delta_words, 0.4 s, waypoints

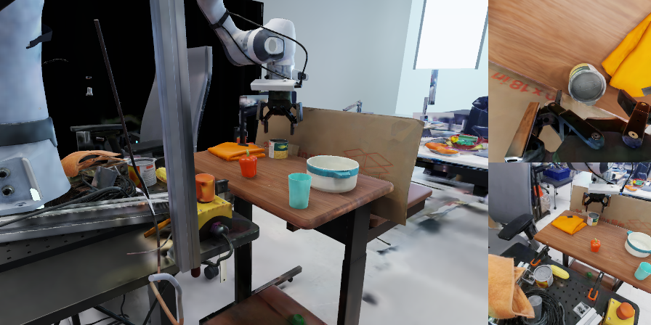R 115 197 1000, 0 100 0, -90 0 43, 87. Camera 268, 0 28 96, 100 0 0

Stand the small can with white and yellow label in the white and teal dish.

R right 2 down 33 near 1 tipaway 0 close 1
